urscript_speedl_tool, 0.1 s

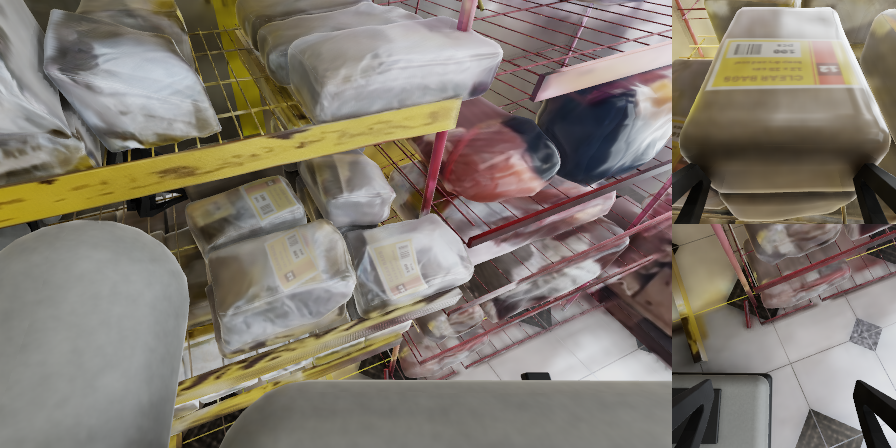R 343 721 172, 0 79 62, 100 0 0, 89. L -290 396 486, 84 34 41, 44 1 -90, 87. Base. Camera 505, 0 73 69, 100 0 0

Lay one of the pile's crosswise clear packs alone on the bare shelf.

speedl(in_tool([0.000, 0.000, 0.000, 0.00, 0.00, 0.00]), a=5) # right
rq_move(3) # right
speedl(in_tool([0.019, -0.016, 0.025, 0.06, 0.00, 0.03]), a=5) # left
rq_move(6) # left
set_base([0.000, 0.000, 0.00])
